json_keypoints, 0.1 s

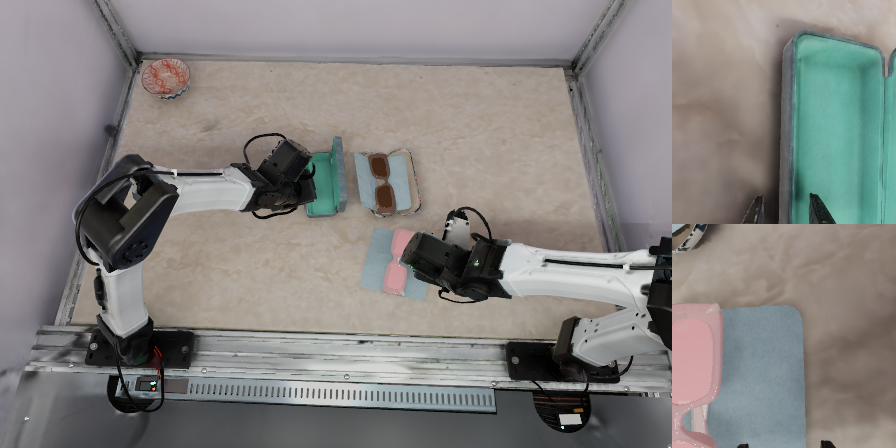R 177 -164 59, 46 9 -88, -21 -96 -21, 29. L 355 106 19, 46 -28 -84, 13 -92 38, 23. Camera -149 7 932, 42 3 -91, 3 -100 -1
{"right": {"points": [121.5, -174.7, 164.6, 182.1, -140.3, 63.8, 171.7, -187.6, 53.6]}, "left": {"points": [299.6, 139.5, 120.0, 357.7, 86.3, 26.9, 351.9, 125.9, 10.7]}}

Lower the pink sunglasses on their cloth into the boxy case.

{"right": {"points": [121.4, -174.8, 164.5, 182.2, -139.9, 63.9, 171.6, -188.1, 53.4]}, "left": {"points": [292.4, 143.7, 127.5, 349.5, 91.9, 33.0, 343.0, 132.3, 17.1]}}
